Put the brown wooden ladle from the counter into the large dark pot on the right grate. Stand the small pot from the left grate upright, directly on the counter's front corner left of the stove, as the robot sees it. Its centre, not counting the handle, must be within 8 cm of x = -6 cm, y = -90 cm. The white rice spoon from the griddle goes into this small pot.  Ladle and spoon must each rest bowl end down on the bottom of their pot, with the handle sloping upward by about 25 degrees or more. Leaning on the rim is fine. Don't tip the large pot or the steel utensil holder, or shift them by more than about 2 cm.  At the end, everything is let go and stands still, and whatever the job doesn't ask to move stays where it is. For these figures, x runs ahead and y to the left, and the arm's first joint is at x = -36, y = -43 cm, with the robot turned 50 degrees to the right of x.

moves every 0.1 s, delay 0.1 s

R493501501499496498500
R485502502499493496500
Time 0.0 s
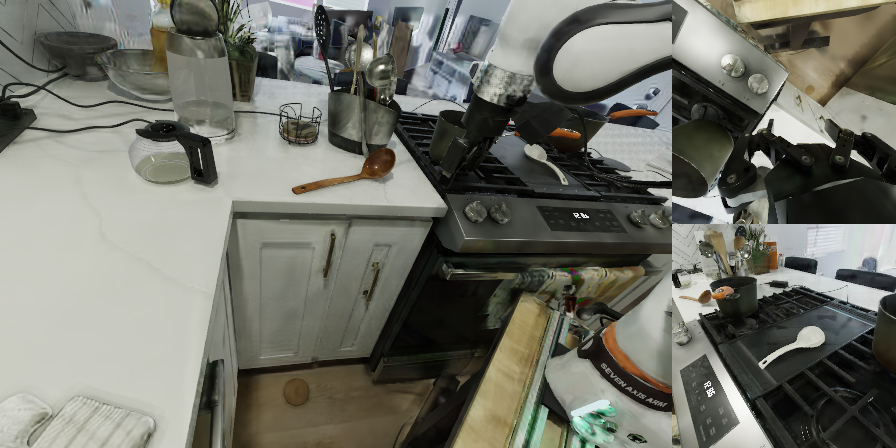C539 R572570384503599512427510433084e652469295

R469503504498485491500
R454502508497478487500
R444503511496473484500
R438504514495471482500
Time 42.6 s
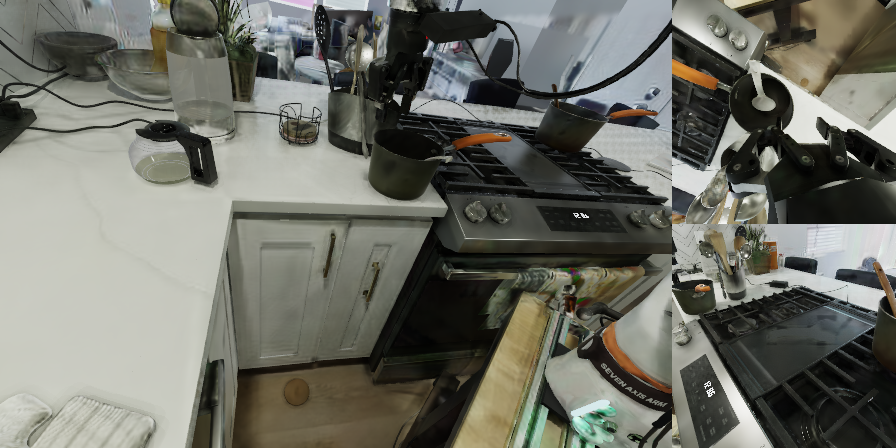C539 R535547398509599506422511439060e624469320

hold
hold
hold
hold
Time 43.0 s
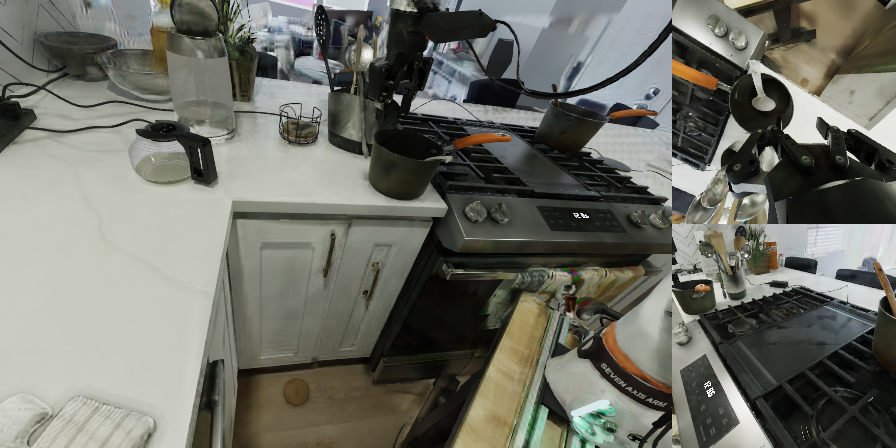C539 R535547398509599506422511439060e624469320

hold
hold
hold
hold
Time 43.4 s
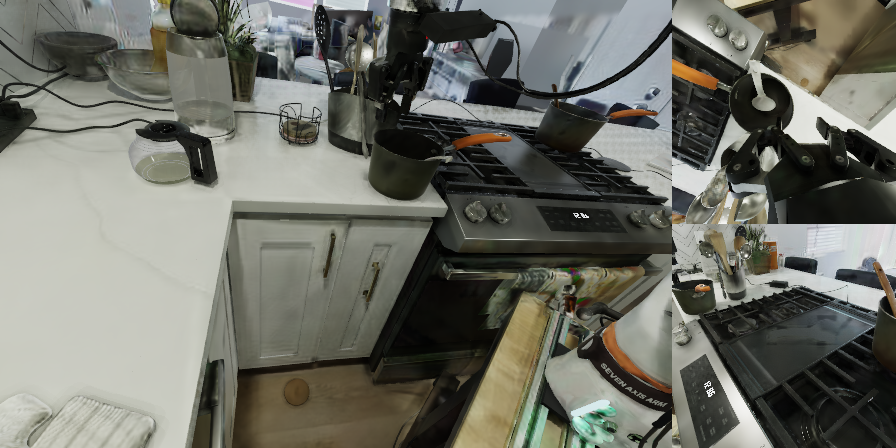C539 R535547398509599506422511439060e624469320

done
